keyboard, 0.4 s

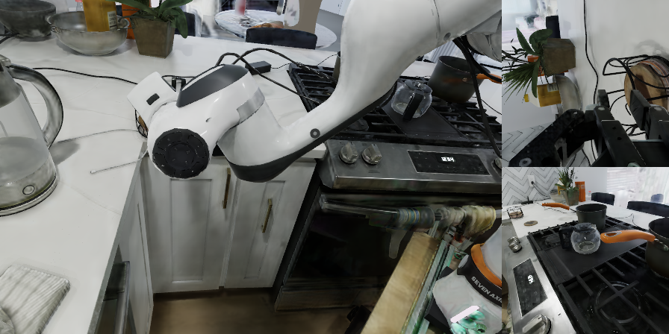R -124 334 614, -20 31 93, -1 95 -32, 24. Camera 461, 9 62 78, 99 -14 0

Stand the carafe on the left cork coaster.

> d51 r17 w16 k3 e8 j5 x1
